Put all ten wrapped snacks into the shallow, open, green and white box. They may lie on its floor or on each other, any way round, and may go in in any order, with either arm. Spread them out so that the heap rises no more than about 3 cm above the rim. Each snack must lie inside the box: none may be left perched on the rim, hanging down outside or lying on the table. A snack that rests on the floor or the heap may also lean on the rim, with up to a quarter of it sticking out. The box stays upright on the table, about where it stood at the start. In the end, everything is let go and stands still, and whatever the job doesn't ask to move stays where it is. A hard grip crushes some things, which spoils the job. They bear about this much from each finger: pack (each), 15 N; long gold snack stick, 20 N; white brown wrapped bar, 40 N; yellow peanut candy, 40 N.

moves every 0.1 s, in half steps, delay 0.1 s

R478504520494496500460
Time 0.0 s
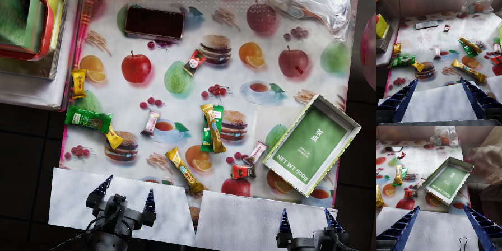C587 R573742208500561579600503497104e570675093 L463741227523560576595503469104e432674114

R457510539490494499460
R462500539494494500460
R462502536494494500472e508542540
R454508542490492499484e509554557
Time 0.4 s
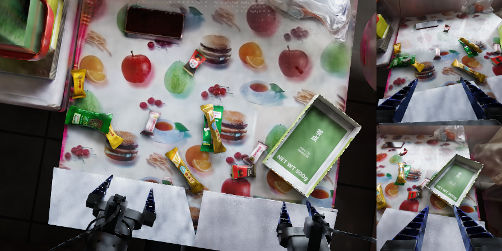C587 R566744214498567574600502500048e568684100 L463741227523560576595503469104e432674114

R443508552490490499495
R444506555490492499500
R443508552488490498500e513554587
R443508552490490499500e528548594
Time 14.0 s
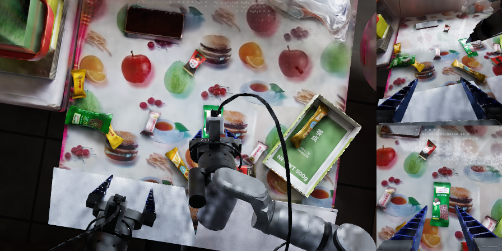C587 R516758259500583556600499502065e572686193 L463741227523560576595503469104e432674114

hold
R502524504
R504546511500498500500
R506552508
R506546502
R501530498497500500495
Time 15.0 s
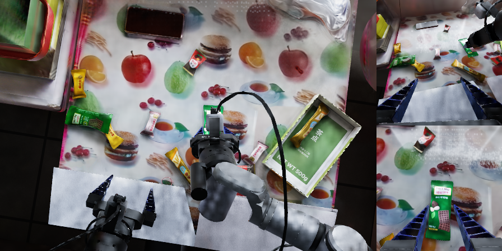C587 R516769261498583556600500503055e570687193 L463741227523560576595503469104e432674114

R503500503501500498492
R504500501498500499492
R503500500498500499492
R500500500500502500492
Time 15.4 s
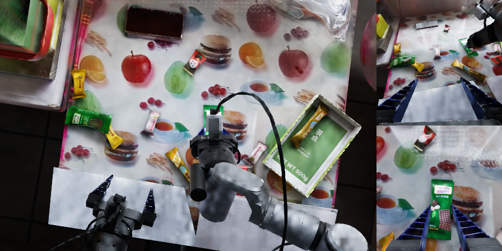C587 R516769261499583556600500503047e570687193 L463741227523560576595503469104e432674114

R500500500500500500492
R501500498500500500492
R501500498500500500495
R501500498500500500495
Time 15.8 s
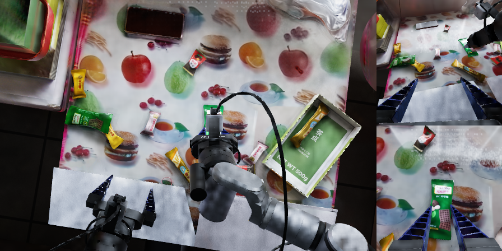C587 R516769261499583556600500503044e570687194 L463741227523560576595503469104e432674114

R500482500500500500506
R500464500
R497432503
R497410503
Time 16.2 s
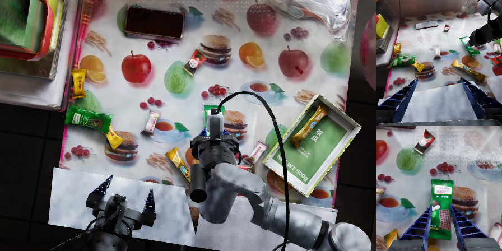C587 R517762260500583555600499502044e572685195 L463741227523560576595503469104e432674114

R495436506
R493478505
hold
hold
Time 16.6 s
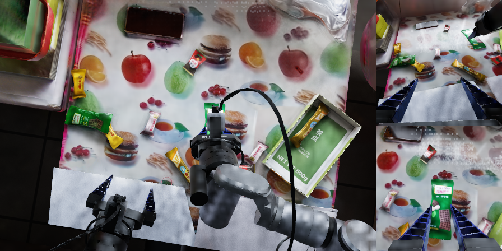C587 R516754261499583556600500503044e576683196 L463741227523560576595503469104e432674114

hold
R531480497500504500500
R559458495500508500500
R580442494500512500500
R583436491500514503500
R580452492502514501500
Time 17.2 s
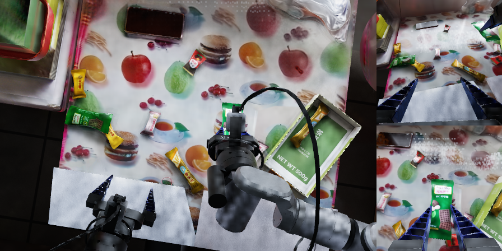C587 R532744260504583555600499494044e586680195 L463741227523560576595503469104e432674114

R569470493502514501500
R546486492499510502500
R551498496499512502500
R560506493500514500500e530508470
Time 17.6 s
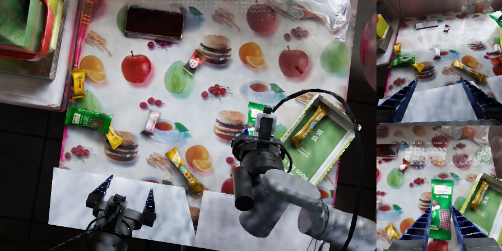C587 R544740259508583555599500486044e595679192 L463741227523560576595503469104e432674114

R573510491500516500500e535508464
R546508492499510502500
R548510496502512501500
R556514495502514501500
